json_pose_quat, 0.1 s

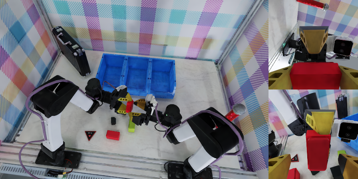R 227 -19 157, 26 97 -1, 93 -25 -27, 71. L 245 3 156, -26 -97 1, 27 -6 96, 63. Camera -128 -44 833, 57 4 -82, 10 -99 2
{"right": {"position": [0.227, -0.019, 0.157], "rotation": [0.501, -0.617, -0.352, -0.494], "gripper": 0.071}, "left": {"position": [0.245, 0.003, 0.156], "rotation": [0.684, 0.704, 0.009, -0.190], "gripper": 0.063}}

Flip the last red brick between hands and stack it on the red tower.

{"right": {"position": [0.235, -0.009, 0.158], "rotation": [0.501, -0.615, -0.349, -0.499]}, "left": {"gripper": 0.056}}
